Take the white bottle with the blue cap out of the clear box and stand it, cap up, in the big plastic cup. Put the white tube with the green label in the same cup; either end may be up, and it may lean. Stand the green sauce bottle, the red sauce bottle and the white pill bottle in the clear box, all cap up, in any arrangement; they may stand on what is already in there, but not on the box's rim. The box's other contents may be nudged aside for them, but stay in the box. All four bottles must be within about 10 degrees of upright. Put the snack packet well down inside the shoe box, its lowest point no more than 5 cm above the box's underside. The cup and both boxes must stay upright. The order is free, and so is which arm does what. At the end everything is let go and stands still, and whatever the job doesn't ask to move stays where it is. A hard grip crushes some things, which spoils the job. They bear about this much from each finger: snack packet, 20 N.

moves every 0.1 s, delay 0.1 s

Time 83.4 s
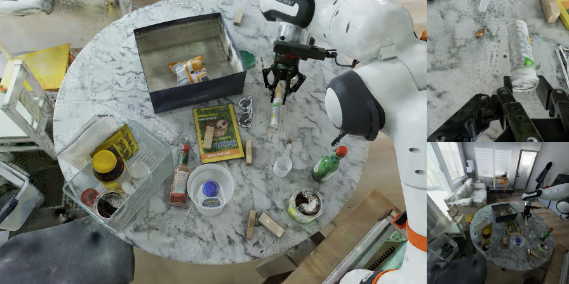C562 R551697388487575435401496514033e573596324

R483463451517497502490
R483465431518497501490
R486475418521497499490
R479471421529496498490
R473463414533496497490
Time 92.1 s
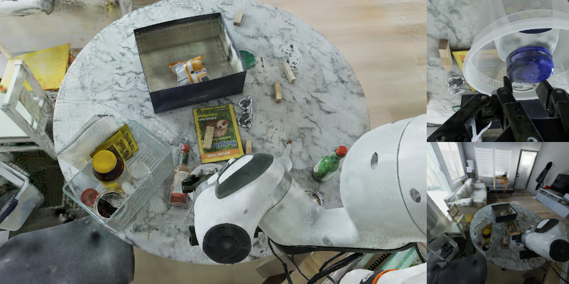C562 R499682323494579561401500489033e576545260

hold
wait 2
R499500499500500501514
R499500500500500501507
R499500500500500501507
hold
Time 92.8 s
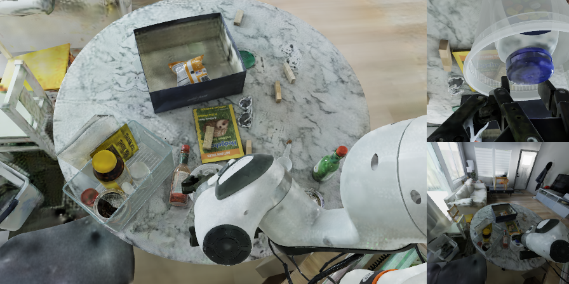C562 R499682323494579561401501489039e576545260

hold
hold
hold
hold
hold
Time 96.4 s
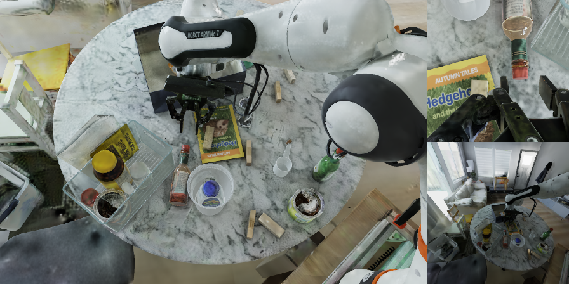C562 R484692357491584447401495509040e559580311

R491496492493499504500
R493498494494500504500
R496500497496500503500
R498501499497500502500
hold
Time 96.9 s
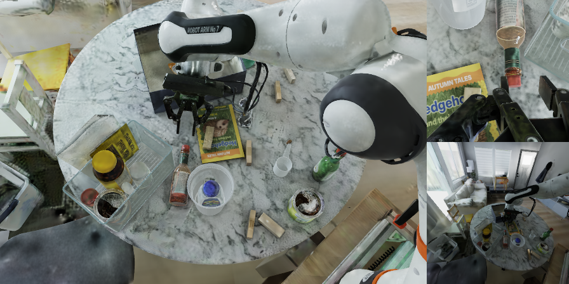C562 R482691355488581442401492509040e559582312

hold
hold
hold
hold
hold
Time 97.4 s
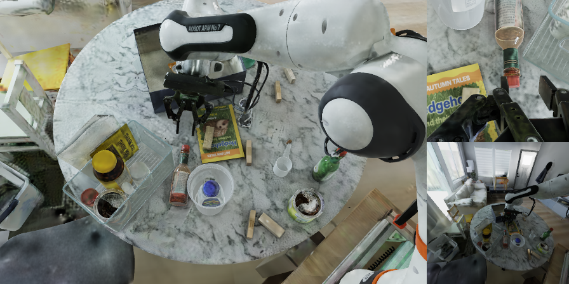C562 R482691356488580441401491509040e559583313

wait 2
R501506496
R501512493
R500527485500500498500
R498542479
R496549478500500498500
R495550479
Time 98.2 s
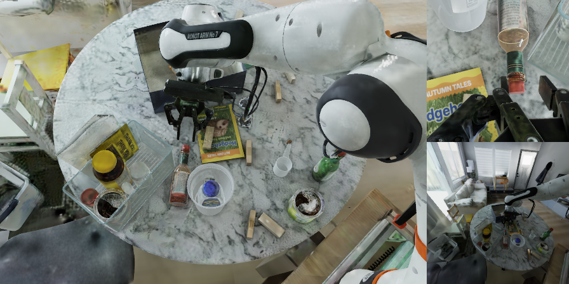C562 R482697352489579439401493509040e558584313

R496539485
R497528491
R498516496
R498508499
R498504500
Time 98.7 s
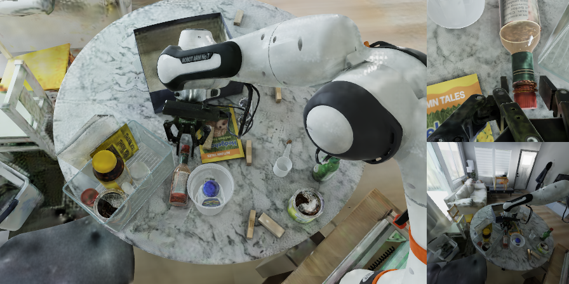C562 R481708347490578438401495509040e556589314

R498503500
R498503500
R498503500
R499503499
R500502498
R502501499
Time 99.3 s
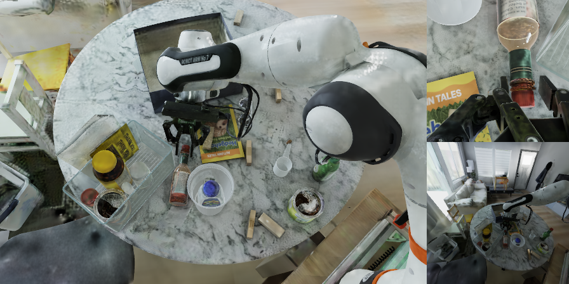C562 R480709347490579439401494509040e556589314

R502499499
R502498500
R502497501
R502498501
R502499501
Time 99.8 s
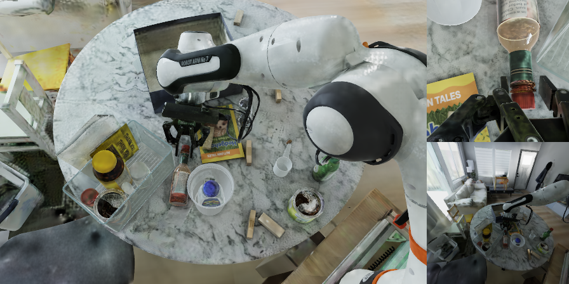C562 R480710347489579440401493509040e555588314

hold
hold
hold
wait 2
R499500500500500500460
R499500500500500500460
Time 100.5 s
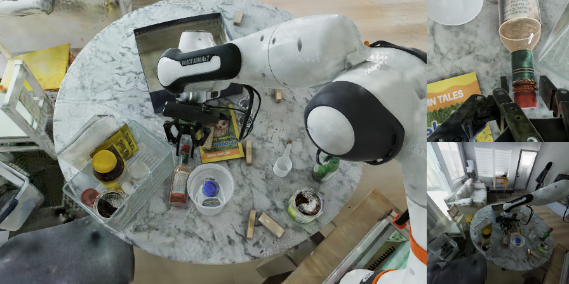C562 R481709347490579440401494509039e556588314

R500500500500500500462
R500500500500500500472
R500500500500500500472
R500500500500500500472
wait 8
R502496502502501500490
R504492505505502499490
R510480510513505498490
R516468514519508497490
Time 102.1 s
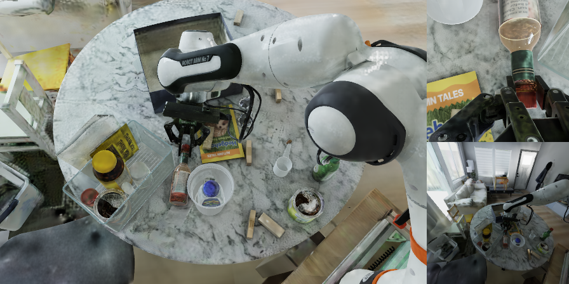C562 R481709348489581442401493510027e556585312

R521457512527511494490
R525449507533514491490
R525445495536515488490
R523443484538516486490
R517443470538516485490
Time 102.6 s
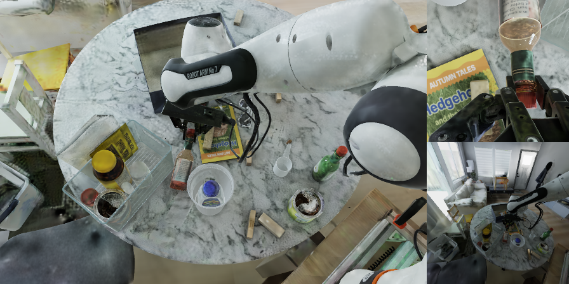C562 R485696355490596475403495522027e559567297

R511444463538516486490
R502438455536516486490
R495433453535516487490
R489427453533515487490
R485423455531515487490
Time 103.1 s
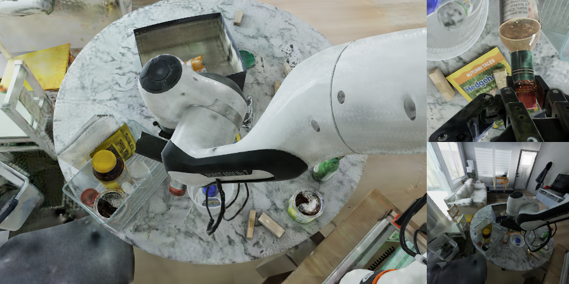C562 R486676340510598520408502539027e565551273

R481422458529514487490
R474421461528513488490
R467424466525505491490
R462428469522498494490
R459437481517488497490
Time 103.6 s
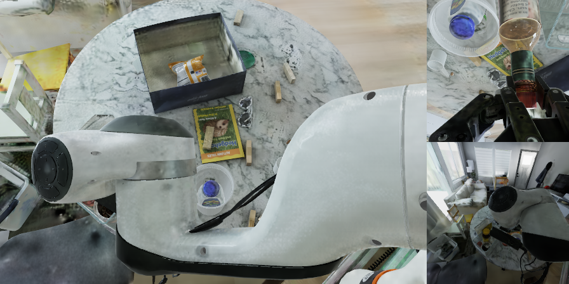C562 R480650320529585545413503550027e568547261

R458443492514482499490
R458454512513477500490
R459462527512474499490
R457475543513470499490
R456483552514466499490
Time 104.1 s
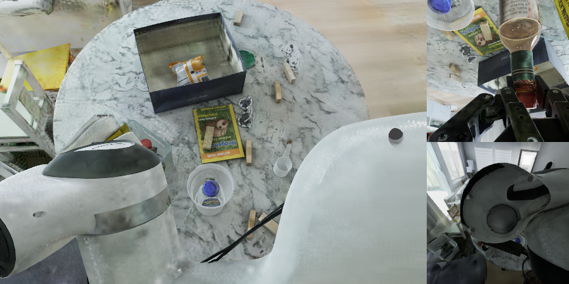C562 R467636318517577562404498528027e568547259

R463494558515467499490
R470502559515470498490
R477506551513476497490
R479506542511480497490
R480503529508485498490
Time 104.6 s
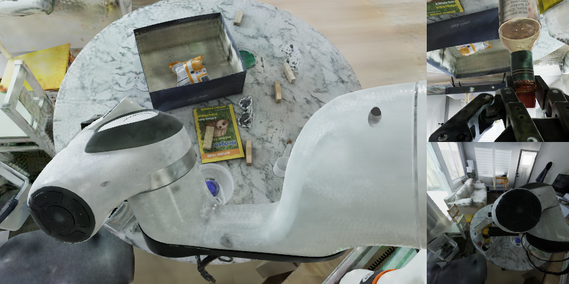C562 R457636338494567574400498494027e568547261

R481500521506489499490
R484497512505492499490
R485494508504494499490
R486493506504495500490
R487493506504496500490
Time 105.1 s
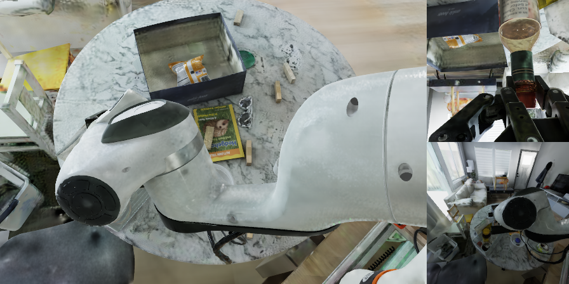C562 R456638343489564576401500486027e567548264

R487493506504496500490
R488493506503497500490
R489494505503497501490
R490496504
R493498503
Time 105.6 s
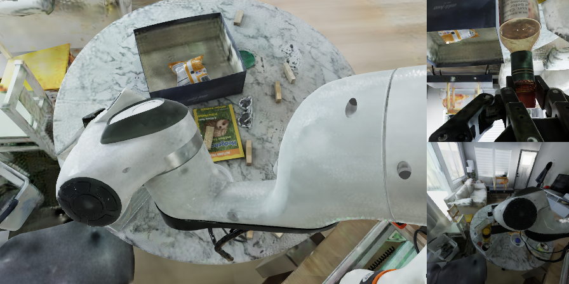C562 R454637344487562577402501482027e567548264

R496500501
R498500500
hold
hold
hold
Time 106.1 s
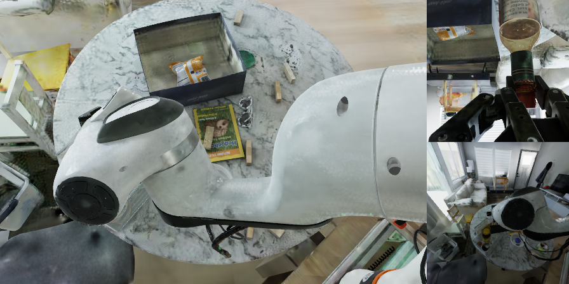C562 R452637344486562577402501481027e566549264

hold
R501502500
R501504500
R501511501502501500490
R501517501
R501528500
R502535499
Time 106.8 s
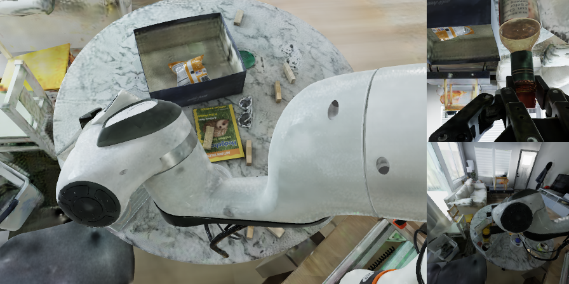C562 R452639345486560578402500482027e564549265

R503542498
R504547497
R509548494
R514547492
R521543489
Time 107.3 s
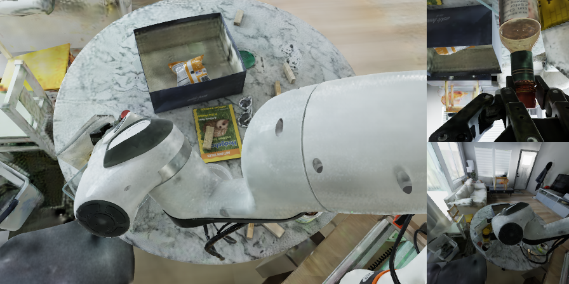C562 R452654345486560579402501482027e558553268

R527539487
R528535486
R527532487
R521527490
R515522492
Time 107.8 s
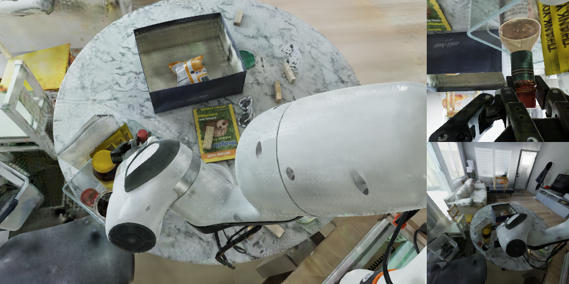C562 R459669341486560579402501482027e556554269

R510516495
R507512496
R505507497
R505504497
R504501498
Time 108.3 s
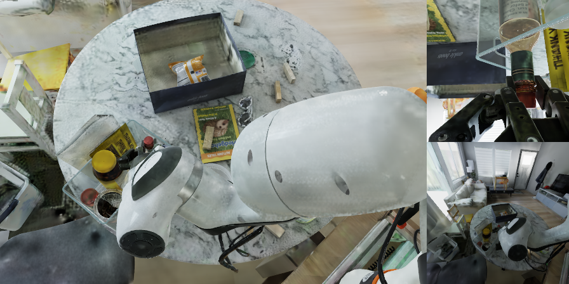C562 R461675340486560579402500483027e554555270

R504500498
R504500498
R504500498
R504500498
R504500498
R504500498
R504500498
R504500498
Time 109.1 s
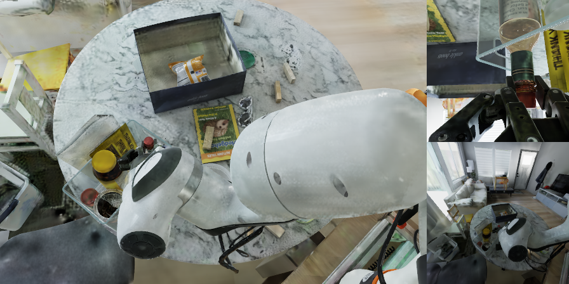C562 R461675340486560579402500482027e554555270

R504500498
R503500499
R502500499
hold
hold
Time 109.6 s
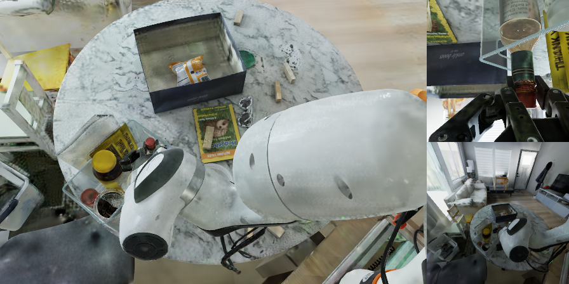C562 R462675339486560579402500482027e554555269

hold
R499500500501500500515
R499500501501500500515
R499500501501500500515
R499500501501500500509
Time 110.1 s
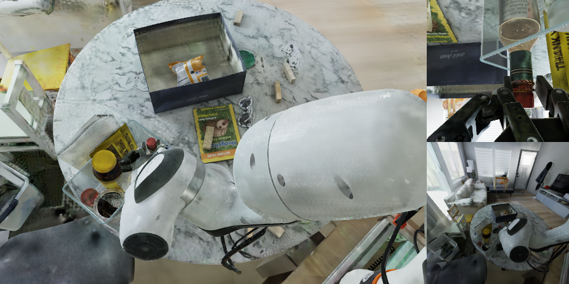C562 R462675339486560579402500482037e554555269

hold
hold
hold
hold
hold
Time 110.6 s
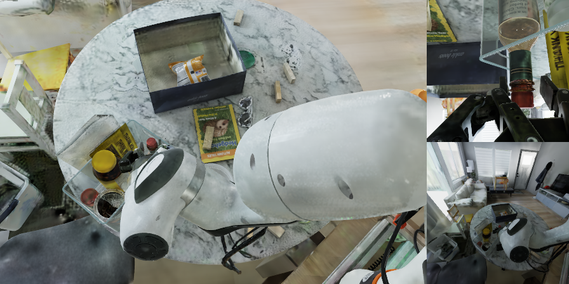C562 R462675339486560579402501482042e554555269

hold
hold
hold
hold
hold
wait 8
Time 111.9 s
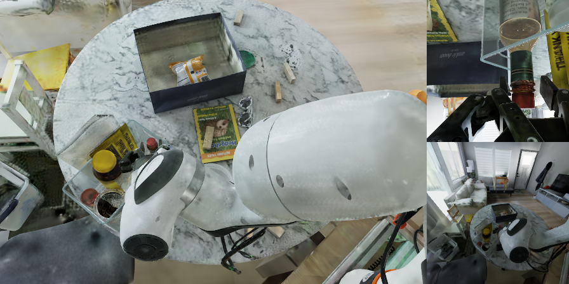C562 R462675339486559579402501482042e555555269

hold
R500495496
R500490493
R503477484
R507465476499500500500
R522458472496499497500
R538456470493497493500
R564460475489495489500
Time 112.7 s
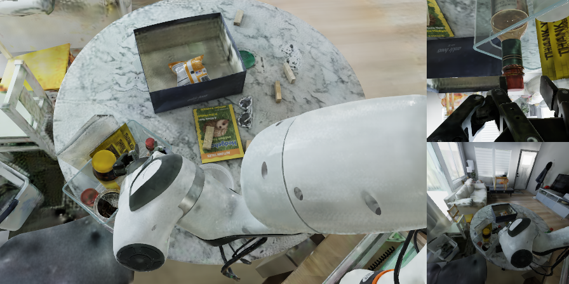C562 R461668335485560579402500481042e559552266

R583466479486492487500
R597474485482489486500
R605480490480487485500
R608484492478485486500
R606487492478484486500
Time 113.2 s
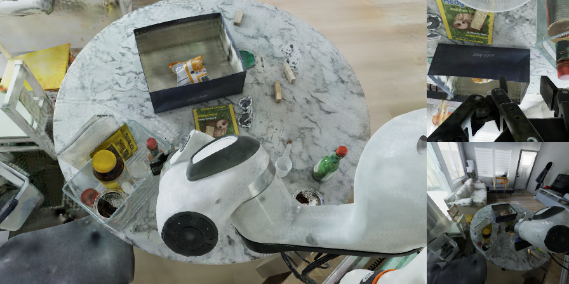C562 R487659331491574567405514472042e584544258

R603490491477482488500
R599492490476480489500
R596495490475479491500
R594496489475478492500
R591498488475478494500
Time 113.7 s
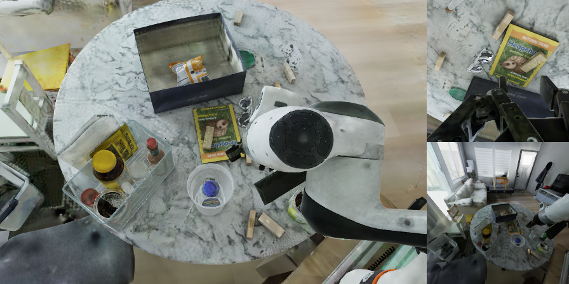C562 R526657334498591542415521451042e615546249

R587498487476478496500
R581499488477479498500
R578499491479480500500
R570499494482483502500e544534477
R562498497485486502500e533528479
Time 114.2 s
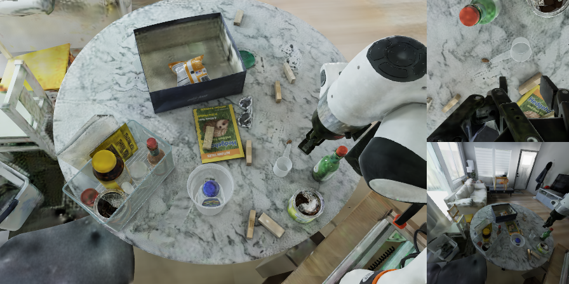C562 R560658333503599515430513429042e639556243

R549497499488489503500
R540497500491491503500
R528497501494493503500
R519496501496494503500
R511496501498496503500
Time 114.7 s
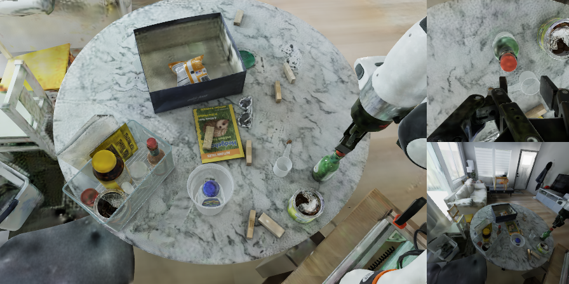C562 R578659333502600501438502422042e647563239

R505496501499497503500
R502496500500497503500
R502496500500498503500
R502496500500498503500
R502496500500498503500
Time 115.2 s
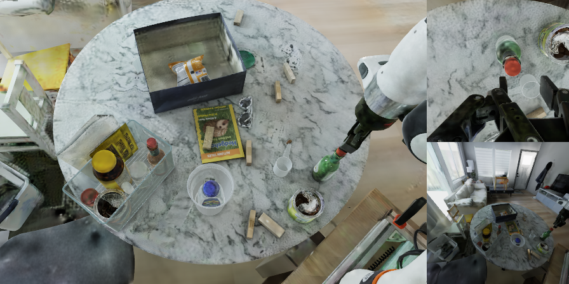C562 R580659333502600500439501421042e647563238

R501496500500498502500
R500497499
R499498498
R498499498
R498500498
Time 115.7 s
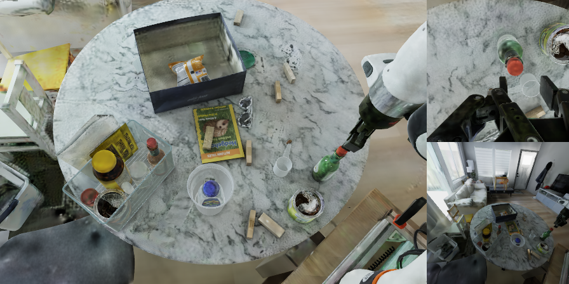C562 R581658334500600501441501419042e648564237

R498500499
hold
hold
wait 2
R501507500500500500510
R502514501500500500510
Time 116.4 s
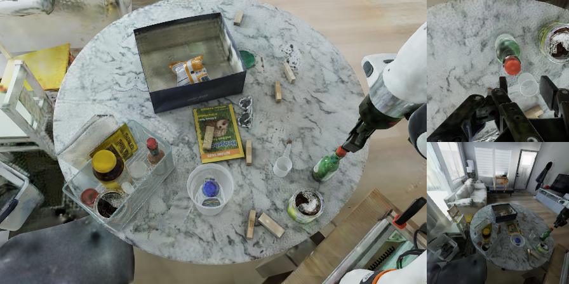C562 R580657333500600500441500420043e648564237

R503531501500500500508
R505547503
R505554504
R504554504
R502541504
